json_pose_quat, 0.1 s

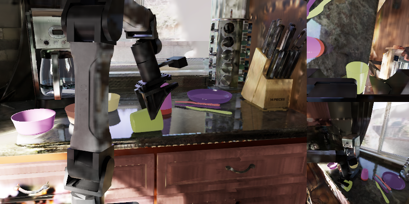R 275 -144 56, -3 -31 -95, -98 -17 9, 74. Camera -456 -73 298, 96 -11 -27, -12 -99 0
{"arm": {"position": [0.275, -0.144, 0.056], "rotation": [0.132, 0.760, -0.631, 0.089], "gripper": 0.074}}

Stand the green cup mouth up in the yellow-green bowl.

{"arm": {"position": [0.289, -0.146, 0.058], "rotation": [-0.010, 0.782, -0.623, -0.026]}}
